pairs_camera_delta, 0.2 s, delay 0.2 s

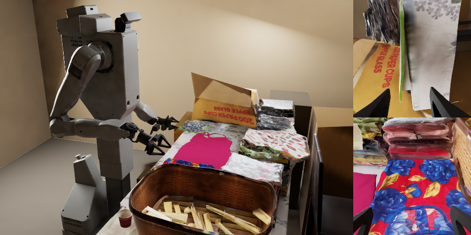R -54 163 1684, 88 44 -16, -33 34 -88, 89. L 6 57 2638, 95 18 -24, -6 90 44, 47. Camera 961, 0 -94 -34

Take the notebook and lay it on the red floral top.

R: grip=-1 | L: position x=+3 y=-5 z=+0 rotation rx=+0.0 ry=+0.1 rz=-0.8
